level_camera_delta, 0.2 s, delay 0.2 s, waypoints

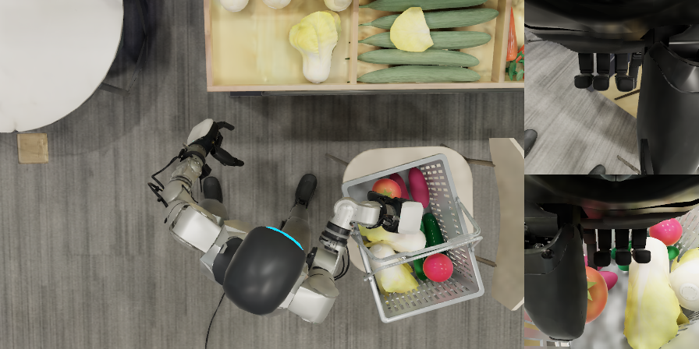R 309 1423 -158, 1 87 49, 97 10 -21, 65, tips -60 66 184, -65 147 190, -53 90 120, -71 98 115, -89 105 108. L -115 1577 -19, 79 61 -7, 26 -43 -86, 107, tips -27 -42 191, -29 -165 198, -30 -90 129, -51 -94 125, -70 -101 123. Camera 1731, -2 100 -7, 100 2 0

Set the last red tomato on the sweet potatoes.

R525486506504496486454t500499500i500501500 L500500500500500500500
